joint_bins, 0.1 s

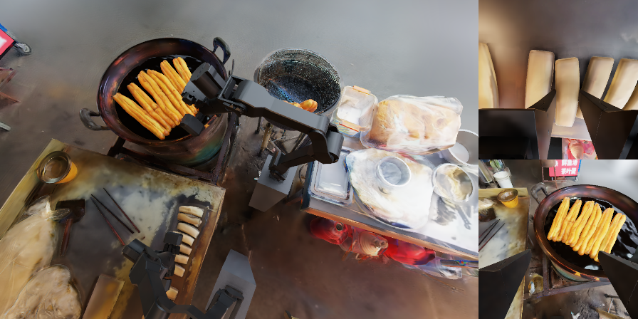R joints 1 70 74 -44 1 1, 353 -249 334, 77 -1 -63, -1 -100 0, 86. L joints -6 99 48 -40 0 -19, 255 223 26, -2 0 -100, 23 -97 0, 27. Camera 63 31 875, 14 -31 -94, -92 -40 0

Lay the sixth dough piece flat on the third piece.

128 128 128 128 128 128 255 128 125 130 123 128 128 79
